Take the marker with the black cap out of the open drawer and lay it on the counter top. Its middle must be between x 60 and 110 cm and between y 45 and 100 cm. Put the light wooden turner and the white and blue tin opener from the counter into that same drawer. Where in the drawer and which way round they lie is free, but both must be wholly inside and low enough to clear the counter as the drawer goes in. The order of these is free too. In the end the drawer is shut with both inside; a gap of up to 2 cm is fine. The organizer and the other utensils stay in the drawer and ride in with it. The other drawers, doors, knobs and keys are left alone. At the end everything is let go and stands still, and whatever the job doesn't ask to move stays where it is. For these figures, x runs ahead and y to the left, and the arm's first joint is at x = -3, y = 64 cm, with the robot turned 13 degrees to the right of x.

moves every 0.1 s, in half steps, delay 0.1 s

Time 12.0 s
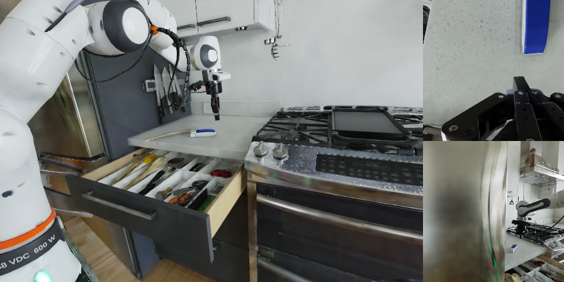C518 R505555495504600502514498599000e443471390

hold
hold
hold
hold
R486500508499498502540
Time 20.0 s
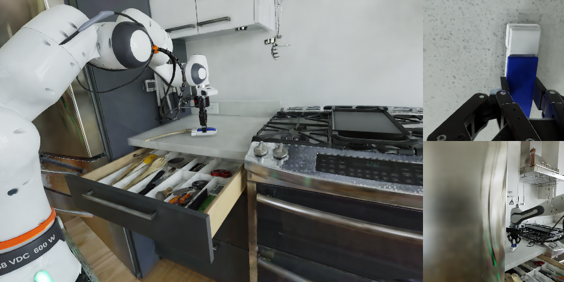C518 R489570506501600501506498600032e439479398

R493396451
R490414447495500504490
R484436446494498506490
R478462452494498506490
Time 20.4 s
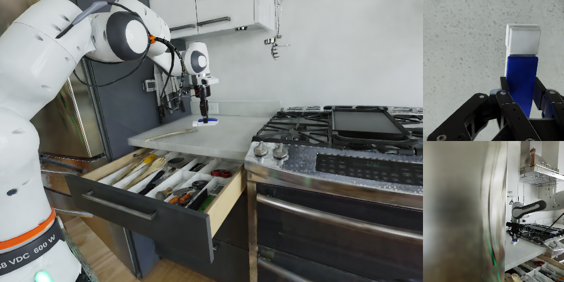C518 R491557505503600503508497600032e439475395

R474480461493498508490
R471488466493498508490
R472488469494496506490
R472486471494496506490
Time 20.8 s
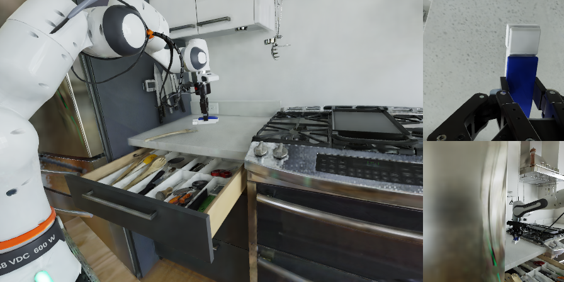C518 R492556503503600502508498600032e439472394

R474484472496498507490
R478484474496498507490
R484488480
R492494486
